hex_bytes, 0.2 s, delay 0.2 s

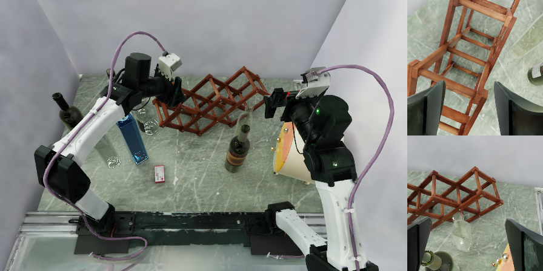R 245 526 458, -18 11 98, 98 0 18, 87. L -63 656 577, 70 43 57, 66 -8 -74, 58. Camera 947, 3 85 52, 100 -4 0

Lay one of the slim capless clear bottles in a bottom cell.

80B8078037FA80E7FD00089F99D99B6858B88E3541
